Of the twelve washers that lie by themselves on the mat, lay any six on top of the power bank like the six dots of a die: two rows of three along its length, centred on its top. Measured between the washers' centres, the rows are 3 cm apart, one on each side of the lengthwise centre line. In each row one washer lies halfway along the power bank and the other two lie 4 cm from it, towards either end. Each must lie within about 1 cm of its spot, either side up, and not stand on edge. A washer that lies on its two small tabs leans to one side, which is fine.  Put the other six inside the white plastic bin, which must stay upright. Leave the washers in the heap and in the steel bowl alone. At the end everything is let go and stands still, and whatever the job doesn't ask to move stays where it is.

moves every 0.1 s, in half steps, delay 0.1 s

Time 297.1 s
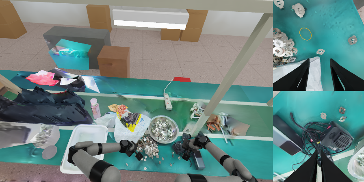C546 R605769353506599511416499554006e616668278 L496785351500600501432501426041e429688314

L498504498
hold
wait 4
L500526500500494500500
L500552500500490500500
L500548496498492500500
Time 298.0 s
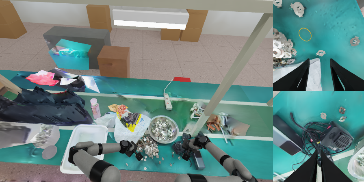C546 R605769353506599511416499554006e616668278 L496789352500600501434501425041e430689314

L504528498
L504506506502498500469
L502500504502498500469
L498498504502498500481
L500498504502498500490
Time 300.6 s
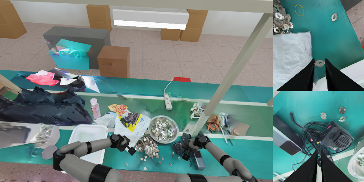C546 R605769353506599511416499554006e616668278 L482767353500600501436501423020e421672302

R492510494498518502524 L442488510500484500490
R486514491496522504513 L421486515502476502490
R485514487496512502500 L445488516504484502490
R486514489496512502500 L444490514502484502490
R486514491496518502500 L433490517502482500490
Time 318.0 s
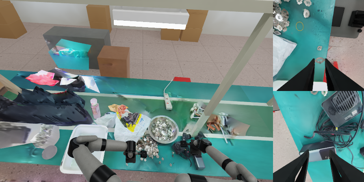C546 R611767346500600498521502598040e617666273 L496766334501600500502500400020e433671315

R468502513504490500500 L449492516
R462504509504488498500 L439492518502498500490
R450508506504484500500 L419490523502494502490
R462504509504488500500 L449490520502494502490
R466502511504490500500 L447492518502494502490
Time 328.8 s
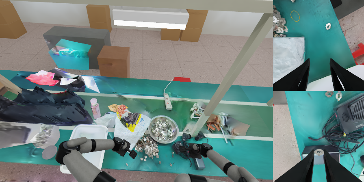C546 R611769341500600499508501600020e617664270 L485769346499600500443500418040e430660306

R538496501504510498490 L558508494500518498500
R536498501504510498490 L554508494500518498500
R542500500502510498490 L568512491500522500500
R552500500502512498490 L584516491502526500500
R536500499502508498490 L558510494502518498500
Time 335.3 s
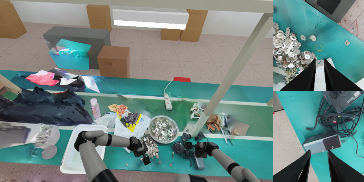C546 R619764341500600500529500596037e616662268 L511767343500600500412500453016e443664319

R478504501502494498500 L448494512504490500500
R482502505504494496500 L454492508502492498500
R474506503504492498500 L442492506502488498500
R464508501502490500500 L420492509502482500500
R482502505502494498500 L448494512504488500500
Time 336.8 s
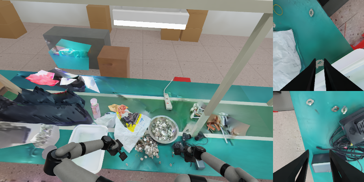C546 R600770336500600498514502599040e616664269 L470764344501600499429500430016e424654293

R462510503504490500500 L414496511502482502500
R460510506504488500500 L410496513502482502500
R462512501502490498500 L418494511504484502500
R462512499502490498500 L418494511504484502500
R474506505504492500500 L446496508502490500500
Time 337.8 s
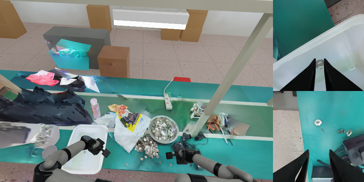C546 R586775334500600498502502600040e616668274 L437764345499600499446499416016e420653282

R474512503504492498500 L438500508502488500500
R462516499502490500500 L416500509502482502500e489510486
R460518502502488502500 L414504505502482500500e488510488
R466520503504490500500 L416510497500484500500
R472522503504490500500 L420514493500484502500
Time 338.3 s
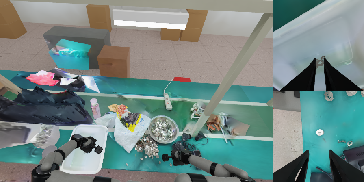C546 R580779333500600498496502600040e616671277 L422763348501600501455501411016e418655281

R478514503504492500500 L448506500500490502500
R488514508 L462504507
R496516510 L464508505
R498516508 L460514502
R498512510 L472512503
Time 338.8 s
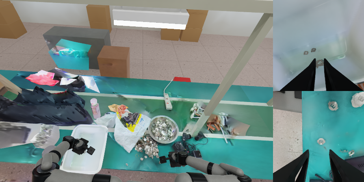C546 R576783331500600498492502600040e616675280 L409766346500600499462499408016e417657282

R498510510 L478506509
R500508510 L480504507
R500506512 L482504505
R500504512 L484504505
R498504512 L484504507
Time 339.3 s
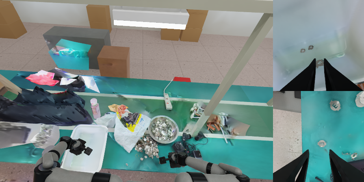C546 R576786331500600498492502600040e616677281 L405768346501600499462499408016e417658284

R500504512 L484502507
R498504512 L484504505
R498502512 L488502506
R498500512 L492500506
R500498512 L496498506
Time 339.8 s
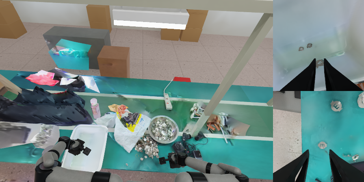C546 R576787331500600498492502600040e615677281 L403769346501600499462499408016e417659285

R501498514 L496498506
R500498510 L496498506
R500498506 L496498504
hold
hold
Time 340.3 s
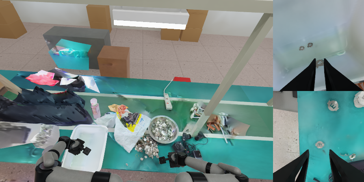C546 R576787332500600500491500600040e615678281 L402769347500600500462500408016e417660285

hold
R500506500 L500530502
R500512500 L500560502
R500516500 L504576494
R500520500 L504578492
R500522502 L500574498
R498522500 L500572498
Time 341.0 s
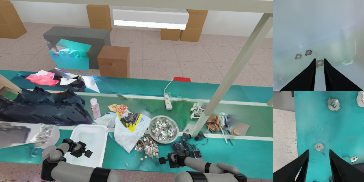C546 R576790333501600500492500600040e615680282 L403782347501600500461501408016e417666292

R496520498 L500550496
R498518500 L500530496
R498512500500500500469 L496510500502498502521
R498504500500500500469 L496504502502498502521
R498500502500500500482 L498502500500500500515
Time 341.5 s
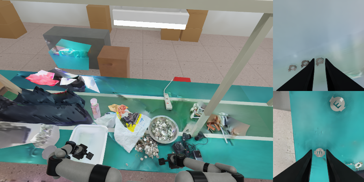C546 R576794332501600500492500600024e615683284 L403791347501600500461501408027e418672296

R500500500500500500491
R500500500500500500491
R500500500500500500491
hold
R498472500 L500464498
R498444500 L500426498
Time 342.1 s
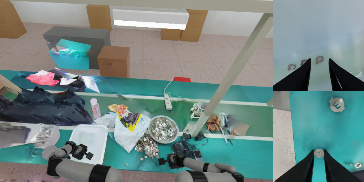C546 R576794333501600500492500600020e615682283 L402791347500600500461500408035e418671295

R522426499 L518398505
R560428496 L528396503
R584432487 L556402498
R592430489 L564402502
R556454492 L536438501
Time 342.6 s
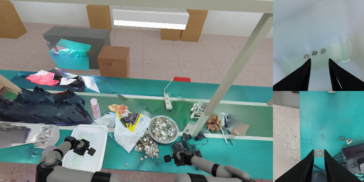C546 R586778333501600501490499600020e616670275 L412769347500600500459500409035e417659285

R524480497 L506474500
R498500492 L492500492
R494502490 L492502492
R494502490 L494500494
R494502490 L494500494
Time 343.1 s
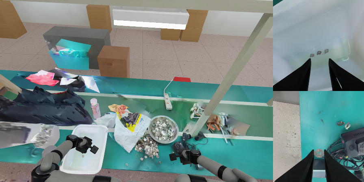C546 R592773334503600502492498600020e616665269 L416763348501600502459502409035e418655280

R494502492 L496502494
R496502494 L498500498
R498502496
hold
hold
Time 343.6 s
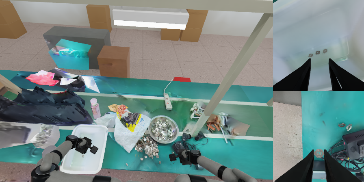C546 R592773333502600501492499600020e616664269 L416763348501600501460501408035e418655280

hold
R512494500500504500490 L530496499500514500506
R522490499500506500490 L558492500500528500506
R522488501 L560492504500528500500
R528488503500506500490 L560494504500528500500
R534488507502508500490 L570498501500534500500
R532488509502508498490 L568498501500530498500
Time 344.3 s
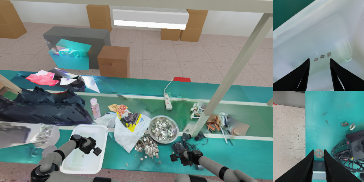C546 R593772331499600499495501600020e616664268 L425762347499600501446500416040e418654280

R530490505502506498490 L566498504502530500500
R532488507502506498490 L570502501500534500500
R532488507502506498490 L566502502500530498500
R532490507504508498490 L568502503500530498500
R532490507504508498490 L572502503500534500500
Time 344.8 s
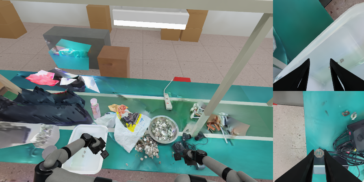C546 R599771331499600499500501600020e616662266 L440763347500600500428500431040e419654284

R532490507502506498490 L568504499500532498500
R532490507502506498490 L568504499500532498500
R532492507504508498490 L572504501500534500500
R530494505502506498490 L568504499500530498500
R532494507502506498490 L570504497500532498500
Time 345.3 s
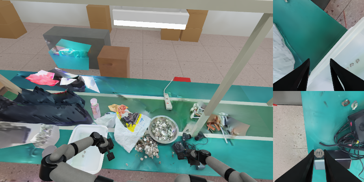C546 R605770331500600499505501600020e616661264 L455764347500600500413500451040e422655290

R532492507504508498490 L570508499500534500500
R530492505504508498490 L566506500500530498500
R532494503502506498490 L572508495500532496500
R534496507502506500490 L572508499500534498500
R530496505502506498490 L568508497500530498500
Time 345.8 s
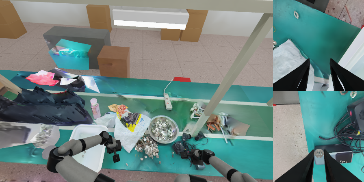C546 R611769331500600499509501600020e616660263 L469766347499600501404499473040e425657298

R532496503502508498490 L572508497500532498500
R534496503502508498490 L574510495498536498500
R532496505502506498490 L566508496498530498500e517524537
R530498503502506498490 L564510498500530500500e519526537
R530498505502508500490 L564516496500532500500
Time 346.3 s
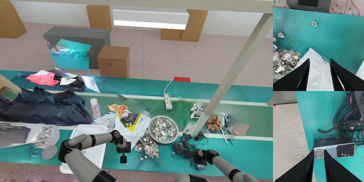C546 R617769331500600499514501599020e616660263 L486767348501600501400501497040e431661308

R530498505502506498490 L564514494498530500500
R532498505504506498490 L566512496498530500500
R532500503504506498490 L566514504502534500500
R532498503502508498490 L560512498500528498500
R530498505502508498490 L564514494498528498500
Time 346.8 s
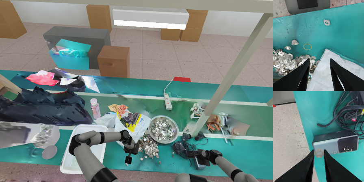C546 R623770330500600499520501598020e616661263 L500771347500600500402500522040e438667317

R532500507504506500490 L568516499500534500500
R528502505 L562514498500530500500
R528504505502506498490 L566516492498530498500
R528504507502508498490 L568520497500532498500
R528502507504506498490 L562516498500528498500
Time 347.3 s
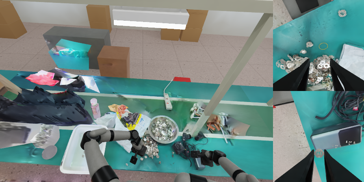C546 R629771330500600499525501597020e617661264 L513775347499600500410499544040e448673325

R520506507504506498490 L558518492498526498500
R516508509 L548522496500524498500
R518508509502504498490 L546522496500522498500
R516508509 L542516492498520498500
R510504510 L530508497498514498500
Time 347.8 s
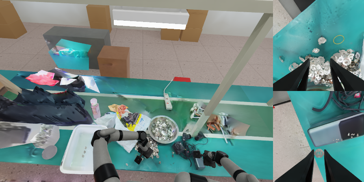C546 R634773329501600498529501596020e617663265 L524780346500600501421499561040e458679329

R504506510 L516510495498508498500
R502508510 L508516498
R502508510 L504518498
R504506510 L506514496
R506506510 L508512496
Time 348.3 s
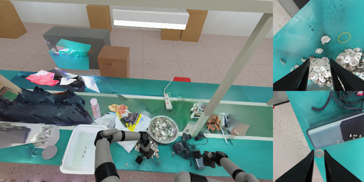C546 R634775329501600498529502596020e617664266 L526783347500600500423500564040e461682330

R504506510 L506512498
R502506512 L506512498
R504504512 L506510498
R506500510 L506506498
R504498510 L506502498
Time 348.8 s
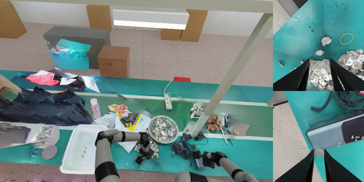C546 R634777329500600498529502596020e617665267 L527785347500600500423500564040e461684331

R504496510 L506500498
R506496510 L506500498
R504498510 L506500498
R504498508 L504500498
R502500504
hold
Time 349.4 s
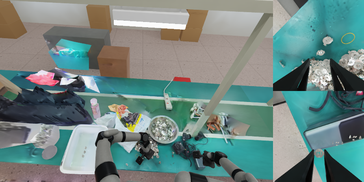C546 R635777330501600499529500596020e618665267 L527786346501600500424501564040e462685331

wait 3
R500512504 L500526500
R498526508 L500552500
R496528504 L500550496
R496520500 L502530494
R500508498500502500514 L506508498500498500469
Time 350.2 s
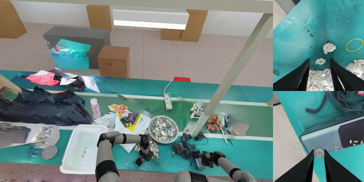C546 R634781331501600500529500596020e618668269 L527794346501600499424501565040e463690331

R502502500500502500511 L502502502502498500469
R500500500500500500508 L500500502502500500482
L500500502500500500490
L498500500500500500490
L498500500500500500490
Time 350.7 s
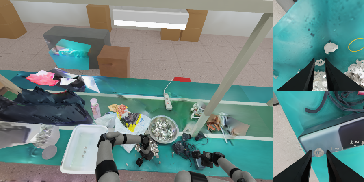C546 R635782331501600500529500596029e618668269 L528794346501600500424501565020e463689331

R500474498 L500462500
R500448498 L498426500
R478432503 L478404505
R466428503 L453404516
R434436500 L425408517
R422436503 L419408515
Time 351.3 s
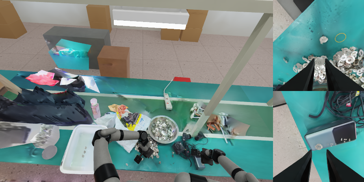C546 R628770333501600500529499596029e617662265 L523777346501600500424501565020e458678329

R454458502 L448442512
R490484498 L480478509
R508500492 L500498496
R504502488 L502498494
R504502490 L502498494
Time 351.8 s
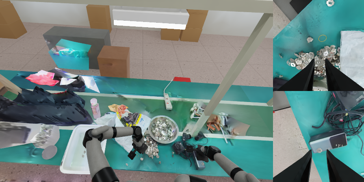C546 R620762335501600502527498596029e616658262 L513767349500600502423499564020e450668325

R504502490 L502498494
R502502492 L502500496
R502502494
hold
hold
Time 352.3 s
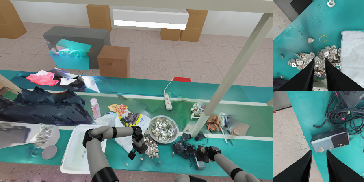C546 R620763334501600501528499596029e616658262 L513767349500600501423499564020e450668325

hold
R478504501500502500512 L470496503500490500490
R456508504500504500512 L442494508500480500490
R436512508502500502507 L421492515502472502490
R454506514 L443496516502480502490
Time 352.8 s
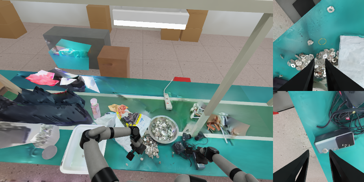C546 R617764332501600498532501595040e616659262 L508767348501600499419501559020e446667323

R456506512 L446494512502482500490
R452508510502502500500 L438494510502478500490
R434512512 L418492513502472502490
R452506514 L444494514502482502490
R456508510504498502500 L450494514504482500490
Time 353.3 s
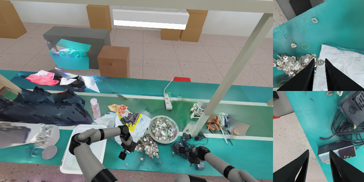C546 R606766333501600499533501594040e616661266 L492766350500600500410500544020e437663316

R452510510504502500500 L438494512502478500490
R438512510 L418494513502472502490
R450508510 L442496512502482502490
R454508508502500502500 L444496514502482500490
R450510508 L431494515502476500490
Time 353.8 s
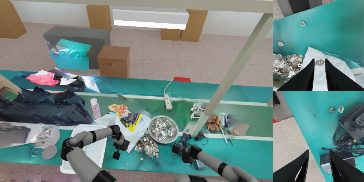C546 R596768334501600500535500594040e616664271 L481764351501600499405501530020e431661309

R438512510502500500500 L415494515502472502490
R450508510 L436498512502480504490
R454508510 L444498512502482502490
R450508512504502502500 L432496513502478502490
R436512514 L417496515502472502490
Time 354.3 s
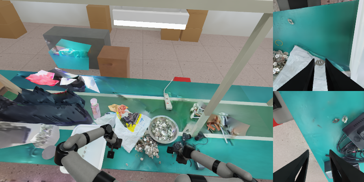C546 R587771334502600499538500592040e616668276 L467764353501600499401501514020e427659304

R450506512 L438498510502480502490
R454508510502498500500 L444500506502482500490
R450508512502502500500 L432500509500478500490
R436512512 L414502509500472502490
R452508510 L438500506500480504490
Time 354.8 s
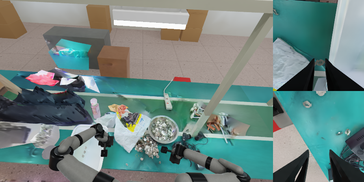C546 R576774335502600499540501591040e615675283 L451763355501600500400501496020e424659299

R454508510504498502500 L446500504500482502490
R450510512504502500500 L432500509500478500490
R436514512 L418502511502474502490
R452510508 L442502504500482502490
R458512508504500502500 L446504504500482500490
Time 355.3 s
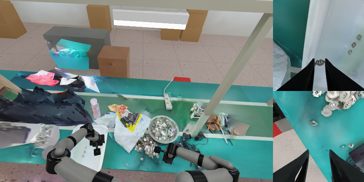C546 R564777336501600499541501591041e612685291 L436764357500600500402500478020e422659297

R456518512 L434504508500478500490
R446524508502502502500e475540533 L424506509500476502490
R456516506e479522527 L446506502500482502490
R482512511 L458508502500486500490
R495512514 L460510504500486500490
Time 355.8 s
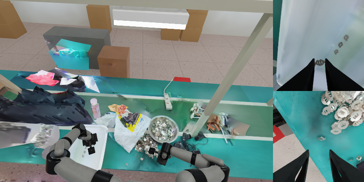C546 R555782336500600498543502590041e609693296 L423765358500600500407500463020e421661297

R498514510 L456512504500486502490
R494512510 L470510501500490502490
R492510510 L474508503500492502490
R494508510e492492508 L478504505502492500490
R494506510e492488510 L480504503502494500490
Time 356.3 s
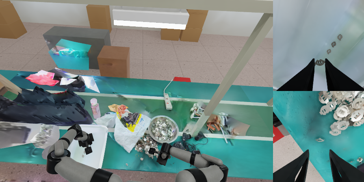C546 R556785336501600498544502590041e608694296 L415767359500600500411500455020e421663297

R494502510 L484504503500496500490
R493496518506498502500 L480502503500494502490
R492500512 L482502503
R494502512 L486504503500496502490
R494500512 L488504502
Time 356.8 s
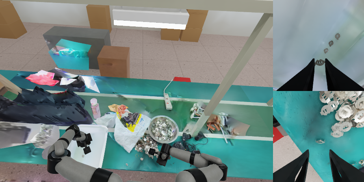C546 R556787336501600498543501590041e607693297 L412768359500600500412500452020e421664298

R492500510 L494502502
R492498508 L496500504
R494498508 L494498504
R494498508 L494498502
R492498508 L496500502
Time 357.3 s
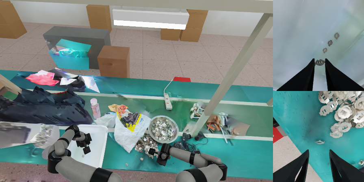C546 R556787336501600498544501590041e607693298 L411769359500600500413500451020e421664298

R494498506
R496498504
hold
hold
R500506502 L500530500
R498512504 L500560500
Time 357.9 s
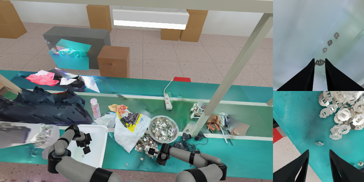C546 R555787337500600499543501590041e607694298 L411769359500600500413500451020e421665299

R496514502 L502574496
R498518500 L504574494
R498524496 L500572500
R502526496 L502570500
R500522496 L504550496
